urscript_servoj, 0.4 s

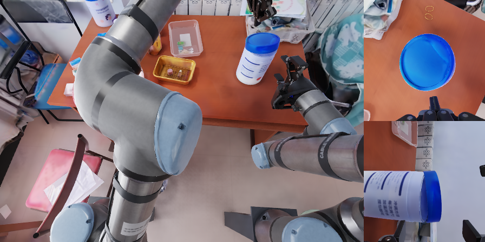R joints -74 -107 -146 59 87 -89, 541 -302 232, 95 22 -25, 24 5 97, 73. L joints -116 -131 -40 -88 81 35, 657 -209 317, 11 -22 -97, -88 -47 0, 0. Camera 69 1 770, 41 6 -91, 6 -100 -4
servoj([-1.2885, -1.8682, -2.5556, 1.0321, 1.5114, -1.5564]) # right
rq_move(43) # right
servoj([-2.0285, -2.2816, -0.6982, -1.5273, 1.4208, 0.6039]) # left
rq_move(254) # left

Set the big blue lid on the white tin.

servoj([-1.2829, -1.8088, -2.6211, 1.0390, 1.5057, -1.5555]) # right
rq_move(0) # right
